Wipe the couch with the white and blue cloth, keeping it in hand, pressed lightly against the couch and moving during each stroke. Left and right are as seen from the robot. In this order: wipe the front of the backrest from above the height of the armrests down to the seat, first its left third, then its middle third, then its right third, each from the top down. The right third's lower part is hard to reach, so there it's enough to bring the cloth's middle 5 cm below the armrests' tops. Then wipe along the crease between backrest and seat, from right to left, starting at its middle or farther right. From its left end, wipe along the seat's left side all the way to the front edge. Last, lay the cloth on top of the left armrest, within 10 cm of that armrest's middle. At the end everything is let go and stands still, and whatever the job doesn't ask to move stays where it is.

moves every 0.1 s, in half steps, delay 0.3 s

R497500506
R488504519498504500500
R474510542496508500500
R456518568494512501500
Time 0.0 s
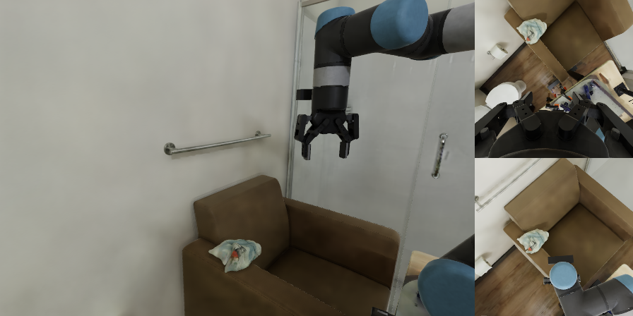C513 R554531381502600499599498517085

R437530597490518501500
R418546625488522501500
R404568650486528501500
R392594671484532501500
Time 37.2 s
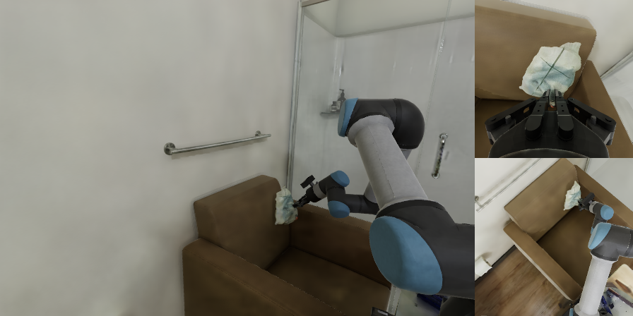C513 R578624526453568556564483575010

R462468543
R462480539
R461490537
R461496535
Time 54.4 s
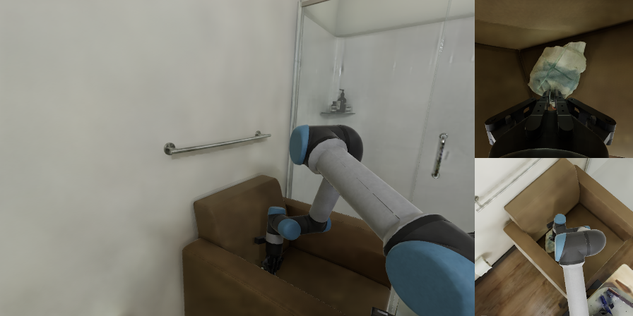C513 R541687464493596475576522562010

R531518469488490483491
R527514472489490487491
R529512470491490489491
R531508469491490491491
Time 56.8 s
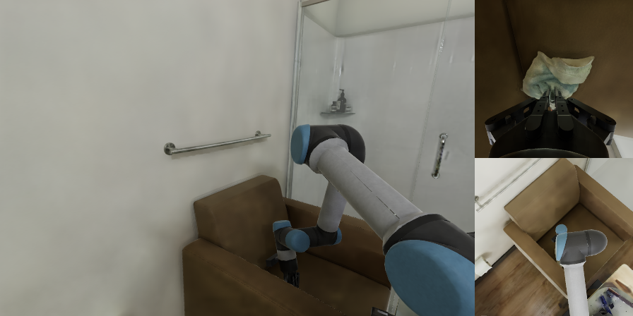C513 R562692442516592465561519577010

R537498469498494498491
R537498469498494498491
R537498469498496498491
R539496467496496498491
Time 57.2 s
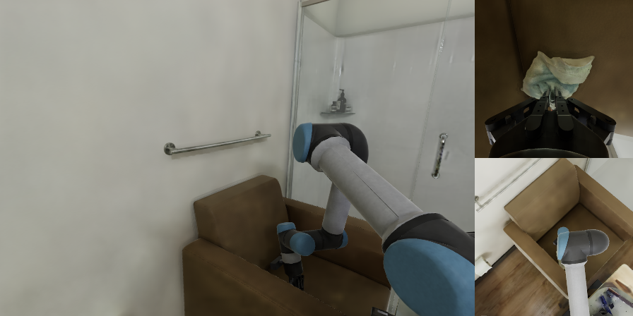C513 R567692438517592466558519580010

R541496466496496496491
R541496466496496496491
R541498466496496496491
R541498466496496496491
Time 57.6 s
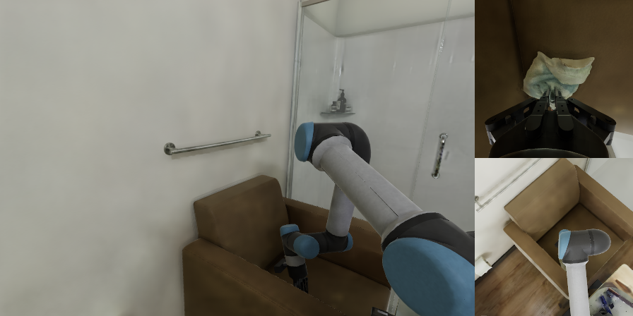C513 R570692434519592466556519581010

R539498469
R539496469496498496491
R541496470496500496491
R541496470495500493491
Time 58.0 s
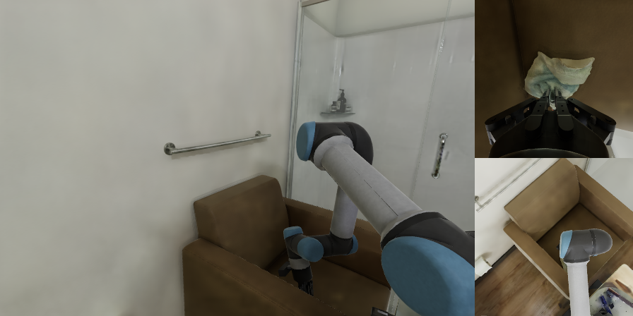C513 R575692430521591465555519582010

R543496470495500493491
R543496470495500491491
R543496468493500491491
R541496470495500491491
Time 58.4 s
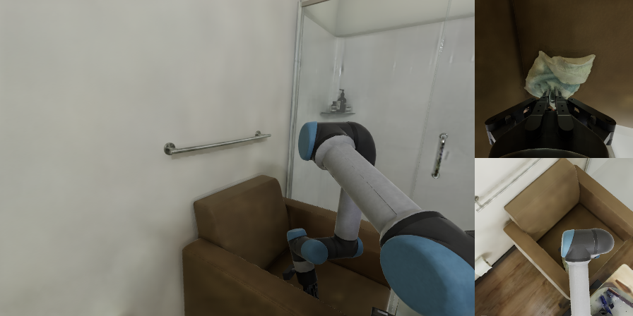C513 R579692426523590464554519582010

R541498468493500491491
R541498468493502491491
R543500466491502491491
R543500464491502491491
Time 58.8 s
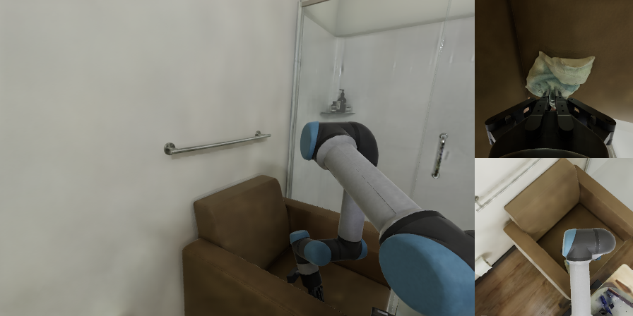C513 R583691423526589462555519582010

R546500462491502489491
R546500462491500489491
R541500464491500491491
R539500463489500491491
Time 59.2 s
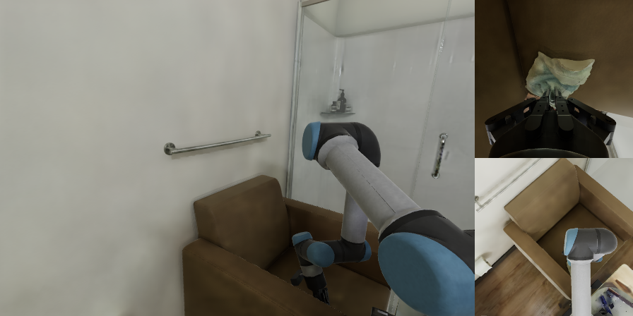C513 R588691420528587460555520581010

R540500461489500489491
R542500462489502489491
R542500460489502489491
R542500462489502489491
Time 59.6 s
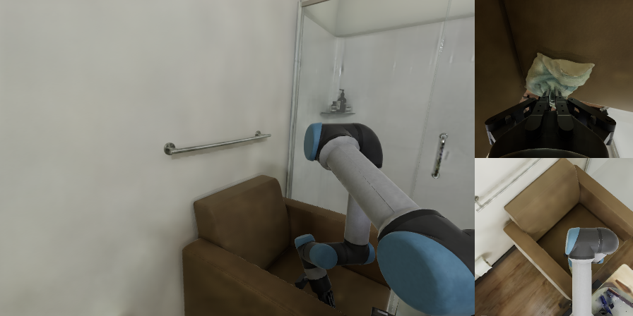C513 R592691416532585457556520581010

R539500463489502489491
R535500465489500489491
R529500470491500491491
R527500472491500493491
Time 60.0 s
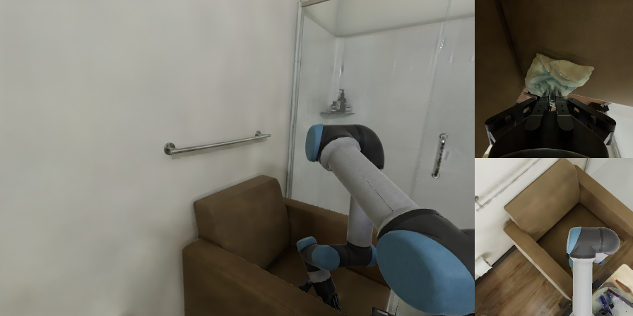C513 R597691413535582454557520580010

R524500474493502493491
R524500474493502493491
R522500474493502493491
R522500476493502493491
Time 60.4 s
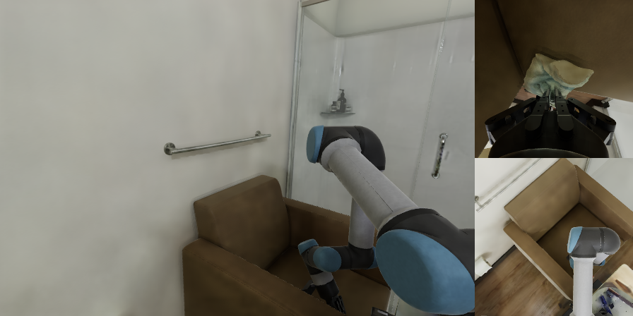C513 R600691410538579452557520579010

R520500478492502495491
R518500480492500495491
R518500480494500495491
R516500481494500495491
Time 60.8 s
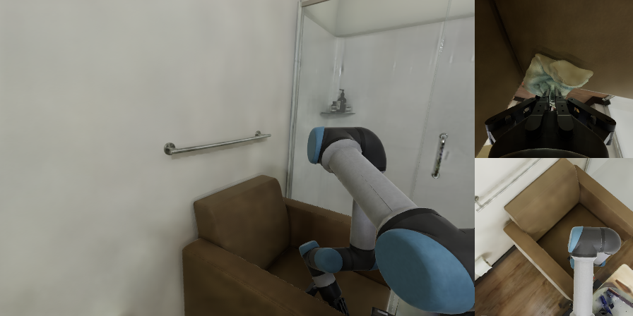C513 R602691408540577450558520579010

R516500483494500495491
R514500483494502495491
R513500485496502496491
R511500485
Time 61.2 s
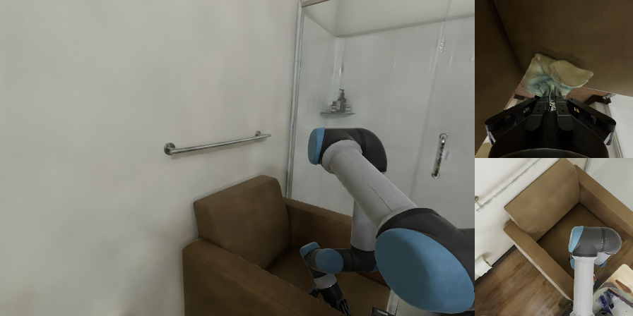C513 R604691407541576449558521579010

R511500487
R511500487496502498491
R511500489
R511500489
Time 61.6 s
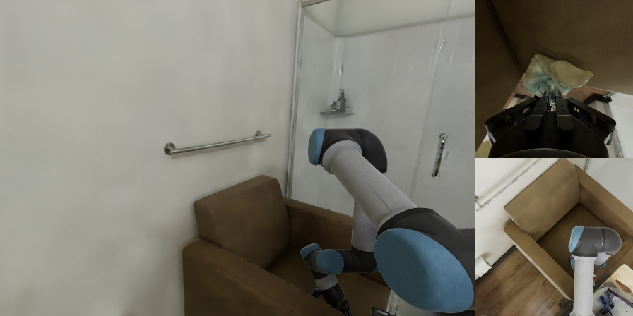C513 R605691406542574448559521578010

R511500489496500498491
R509500489
R509498487496500498491
R509498487
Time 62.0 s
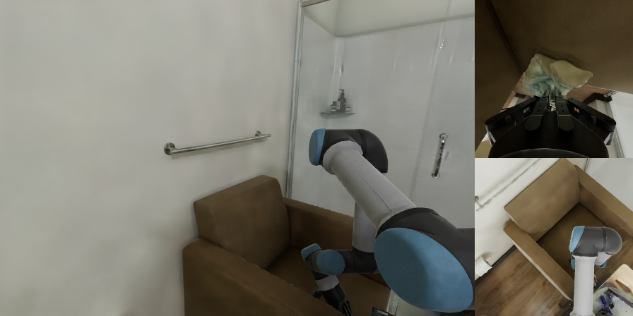C513 R606691405543574448559521578010

R509498487494502497491
R509500489
R507500491
R505500492
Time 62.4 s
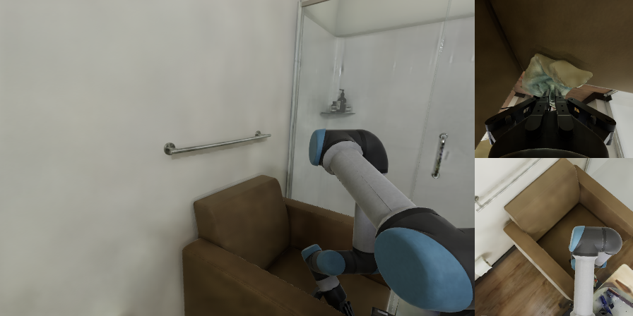C513 R607691405543573448559521578010

R505500494
R504500496
R504500496
R504500496
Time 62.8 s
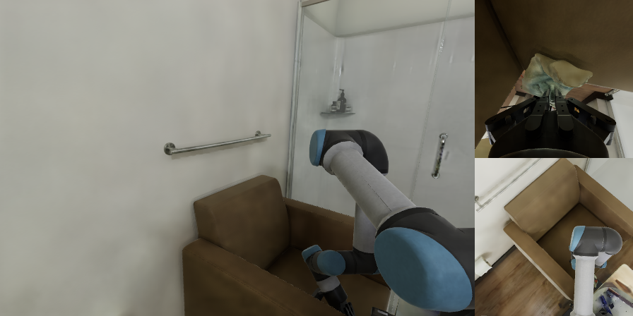C513 R607691404544572446559522577010

R502500496
R486460517502498504491
R471422535505496509491
R453386556511492515491
R438362569516488520491
R427348572520484524491
R443380555516486520491
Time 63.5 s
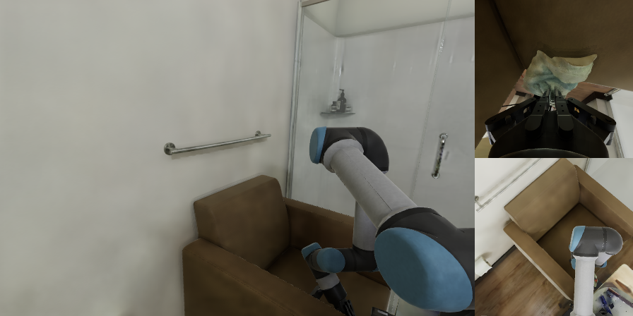C513 R606688405543573447559522578010

R439376553516486520491
R433374552516484518491
R425362555518484518491
R417350557518482518491
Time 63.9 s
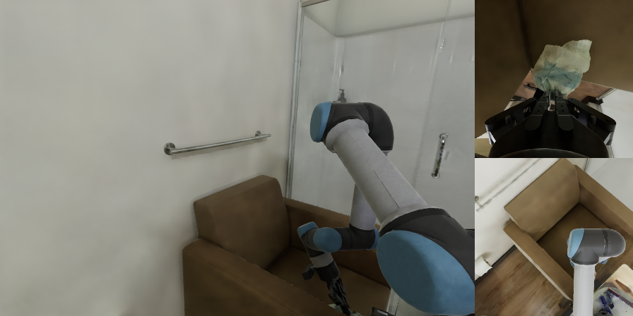C513 R598672413539580455552521583010

R434382542515486515491
R430378540515484515491
R423374535515484513491
R413364534515482513491
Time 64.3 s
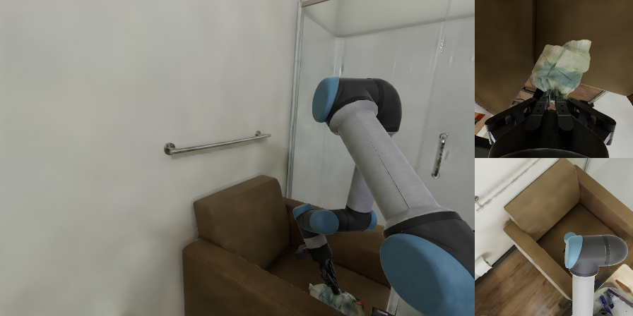C513 R590657420536586464545518587010

R399354527515484511491
R420386517509488507491
R415382512510490505491
R408380500512488505491
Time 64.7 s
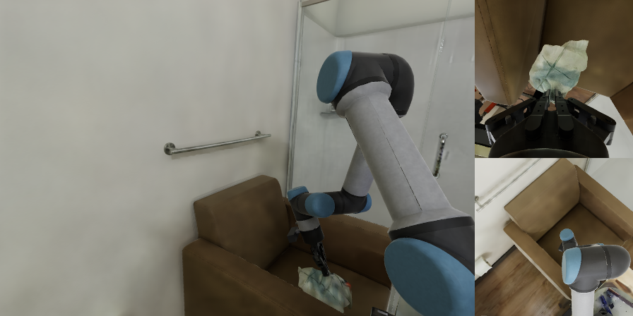C513 R581642425533590472538515591010

R394368492514486503491
R382362477518482504491
R406392477514486503491
R402392469514484503491
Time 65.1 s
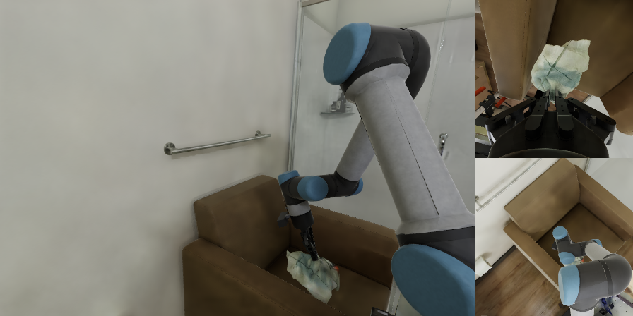C513 R570628426532592478533511594010

R421420469510488503491
R430440470508490501491
R440460472506492501491
R448474475504494500491
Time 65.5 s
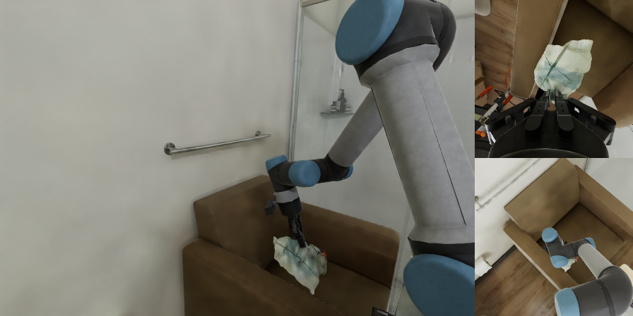C513 R558614424532594486526506596010

R454480476
R456484476504496500491
R458486476
R458486476502496500491
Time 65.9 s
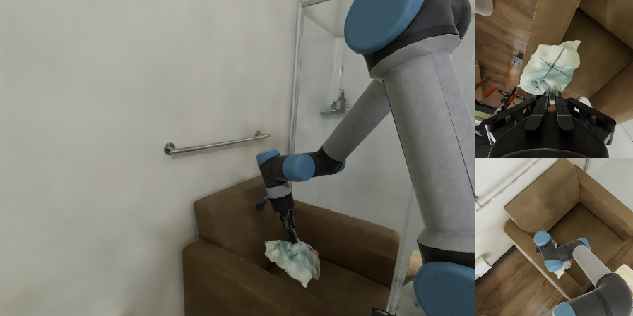C513 R550609420533594489522504597010

R466488481
R463494485
R463500489
R459506490
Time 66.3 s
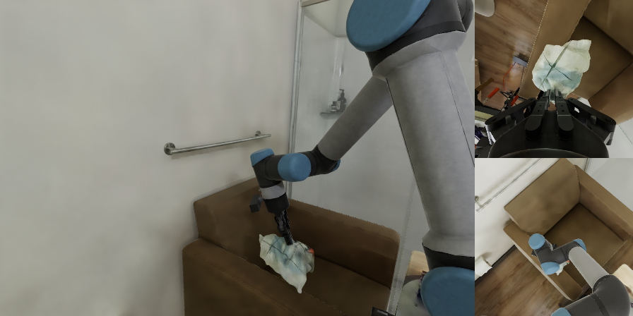C513 R545608417533594491520502598010

R457512492
R457516492
R457518492
R455518490
